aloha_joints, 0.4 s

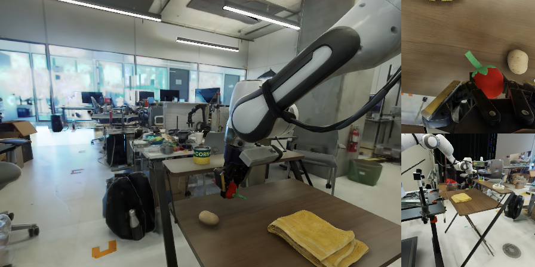R joints 13 62 2 -72 -4 143 5, 752 202 77, 14 3 -99, -22 98 0, 44. Camera 264 527 367, 90 -40 -18, -40 -92 4
[0.233, 1.081, 0.037, -1.250, -0.078, 2.488, 0.092, 0.49]

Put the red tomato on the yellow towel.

[0.234, 1.029, 0.035, -1.326, -0.077, 2.489, 0.103, 0.04]
